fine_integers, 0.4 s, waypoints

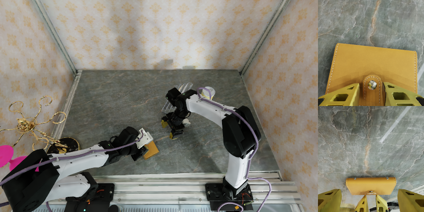R 262 -37 65, -22 37 -90, -88 -48 2, 57. L 198 75 31, 36 -52 -77, -82 -58 1, 20. Camera -100 21 829, 56 -2 -83, 0 -100 2
26186,-3655,6532,-24720,14687,5703,5669,19850,7498,3052,23915,-12361,8533,1990

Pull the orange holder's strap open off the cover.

23738,481,5662,-24028,14391,6709,5626,19850,7498,3052,23915,-12361,8533,1632
